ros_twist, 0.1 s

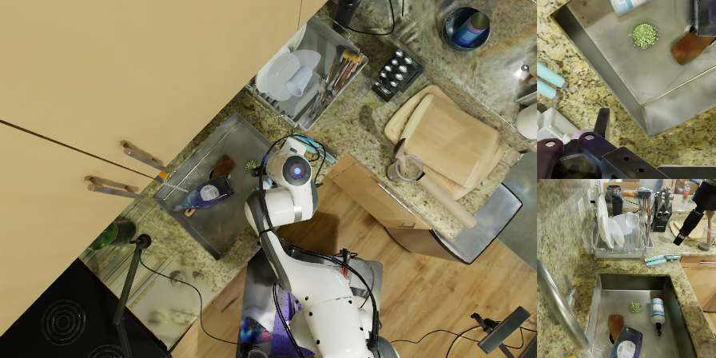R 485 251 442, 18 20 -96, -39 91 12, 88. Camera 299 228 1504, 13 2 -99, 12 -99 -1

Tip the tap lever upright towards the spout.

twist: {linear: {x: 0.217, y: 0.352, z: -0.049}, angular: {x: 0.31, y: -0.70, z: 0.83}}
gripper: {position: 0.088}
